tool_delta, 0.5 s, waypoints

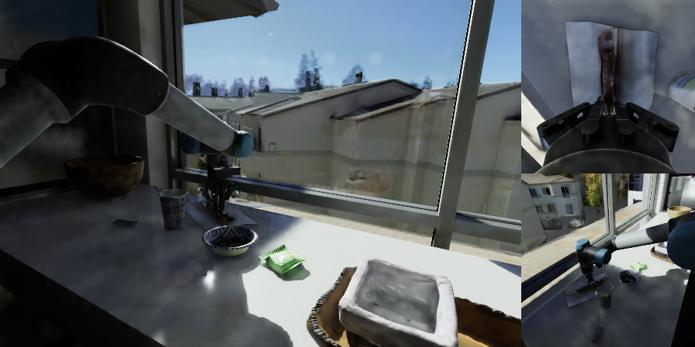R -144 348 974, 0 100 -1, -83 0 -56, 12. Camera 380, 0 22 98, 100 -2 0

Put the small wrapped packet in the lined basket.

R500500501500500501533
